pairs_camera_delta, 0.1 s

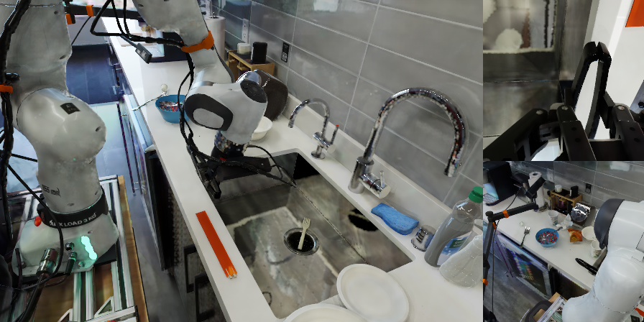R -86 64 921, -33 65 69, -85 11 -51, 30. Camera 798, 6 -82 -57

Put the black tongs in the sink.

position x=+15 y=+14 z=-27 rotation rx=-0.5 ry=-1.5 rz=+2.1 grip=-30
